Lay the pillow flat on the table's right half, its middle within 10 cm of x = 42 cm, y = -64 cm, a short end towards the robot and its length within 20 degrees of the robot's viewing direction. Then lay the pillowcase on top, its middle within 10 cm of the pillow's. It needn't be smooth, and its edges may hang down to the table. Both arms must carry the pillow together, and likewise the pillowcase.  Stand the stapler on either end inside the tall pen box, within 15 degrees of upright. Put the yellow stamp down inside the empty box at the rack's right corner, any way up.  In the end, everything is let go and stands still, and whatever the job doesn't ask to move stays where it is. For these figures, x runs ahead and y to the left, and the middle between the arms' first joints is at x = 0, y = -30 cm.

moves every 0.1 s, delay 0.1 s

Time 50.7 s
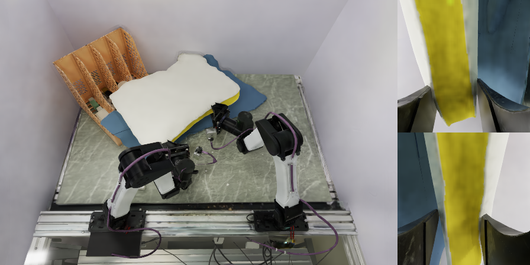C559 R516719413415508552494400504054 L471713369469503595500600497050

L504499502
L504499502
L504499502
L503499502
L503499502
L503499502
L503499502
L503499502
L503499502
L503499502
L503499501
R499498499 L503499501
R499498499 L503499501
L503499501
L502499501
R499499499 L502499501
R498499499 L502499501
R499499499 L502499501
L502499501
R501490497 L503490499500501498490
R502481494500501499490 L505481497499502497490
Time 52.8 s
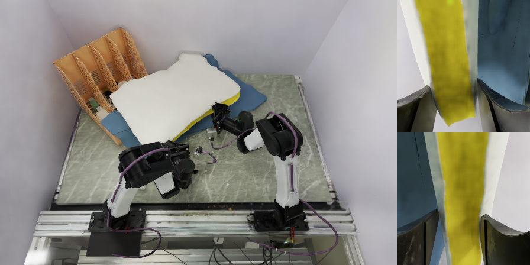C559 R517719413415508552494400504054 L471712369470503595500600497050

R505464489499501498490 L507465492498502496490
R508449486498502497490 L509451488497502495490
R511441481497502495490 L509445485496502494490
R512441477496502494490 L508446483496501493490
